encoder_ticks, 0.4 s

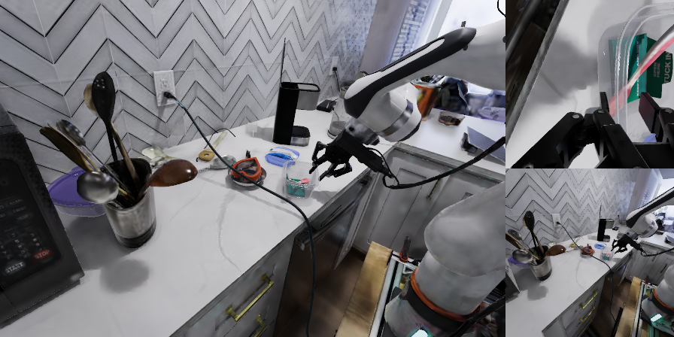R joints -27 -28 -8 -162 39 145 4, 369 -172 65, 44 21 -87, 82 30 48, 36. Camera 167 512 476, 47 -72 -52, -81 -58 7
1741,1724,1962,200,2496,3693,2093,36

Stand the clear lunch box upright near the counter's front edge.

1710,1674,1962,202,2451,3640,2121,36
